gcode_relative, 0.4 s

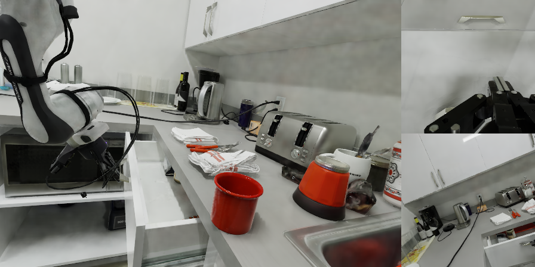R 629 39 -106, 41 -43 -81, 73 69 1, 0. Camera 124 -399 250, 91 32 -24, 37 -92 16

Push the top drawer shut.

G91 G1 X32.4 Y-33.8 Z0.1 A0.0 B0.0 C0.0 S0.0
